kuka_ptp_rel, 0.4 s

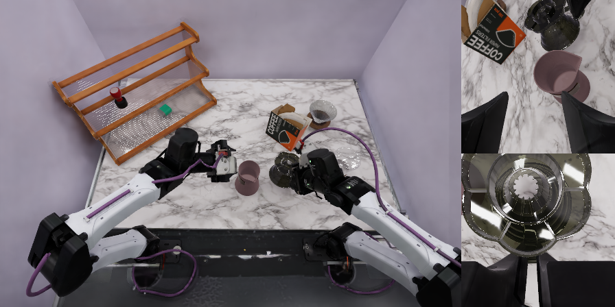R joints 29 50 31 -28 1 10, 205 -180 84, 57 32 -75, 36 -92 -12, 12. L joints -37 66 41 0 37 41, 233 27 188, 21 -92 -34, -91 -6 -41, 64. Camera -112 44 852, 49 -1 -87, -1 -100 0

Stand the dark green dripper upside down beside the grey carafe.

R: PTP_REL {A1 2.68, A2 1.50, A3 -5.10, A4 7.10, A5 3.27, A6 -0.44}
R: GRIP(0.0)
L: PTP_REL {A1 1.18, A2 3.65, A3 2.80, A4 -3.73, A5 2.46, A6 -4.66}
L: GRIP(64.5)
